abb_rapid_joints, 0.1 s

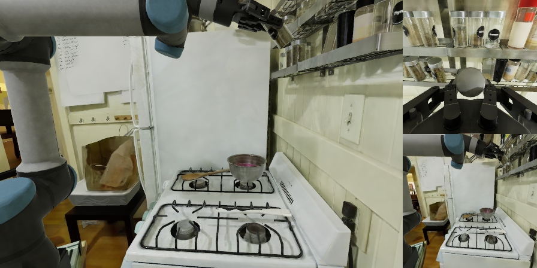R joints -186 -89 90 -161 -96 2, 673 34 593, 92 -21 -34, -22 -97 0, 40. Camera 372 -487 429, 18 96 -21, 98 -19 -4
MoveAbsJ [-186.3,-88.6,89.8,-160.8,-96.2,2.4], vmax, fine, tool0;
g_MoveTo 40.5;

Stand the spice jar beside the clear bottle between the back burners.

MoveAbsJ [-186.2,-88.8,89.8,-160.8,-96.3,2.4], vmax, fine, tool0;
g_MoveTo 0.4;
